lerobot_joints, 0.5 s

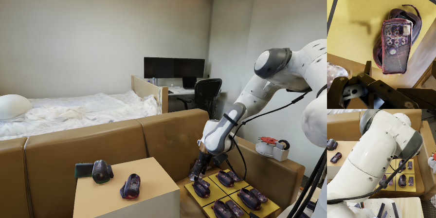R joints -45 63 22 -110 -37 164 -14, 536 -119 149, 5 20 -98, -31 94 17, 85. Camera 1 467 776, 81 -52 -28, -54 -84 0
{"j1.pos": -44.9, "j2.pos": 63.1, "j3.pos": 22.3, "j4.pos": -110.5, "j5.pos": -37.1, "j6.pos": 164.4, "j7.pos": -14.0, "grip.pos": 100}

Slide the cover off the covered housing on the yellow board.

{"j1.pos": -43.3, "j2.pos": 66.5, "j3.pos": 21.3, "j4.pos": -106.8, "j5.pos": -37.4, "j6.pos": 164.6, "j7.pos": -13.8, "grip.pos": 100}
